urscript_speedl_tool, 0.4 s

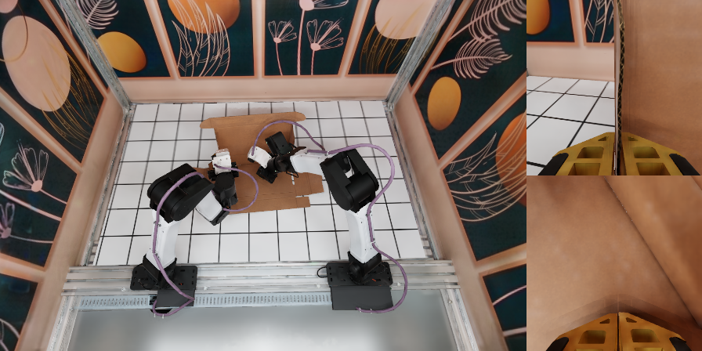R -10 949 546, -52 82 24, 40 0 91, 0. L -152 847 559, -24 2 97, 97 3 24, 2. Camera 965, 0 87 49, 100 0 0

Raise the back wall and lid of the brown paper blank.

speedl(in_tool([-0.009, -0.006, 0.007, 0.00, 0.00, 0.00]), a=5) # right
rq_move(255) # right
speedl(in_tool([0.001, -0.001, 0.001, 0.00, 0.00, 0.00]), a=5) # left
rq_move(255) # left
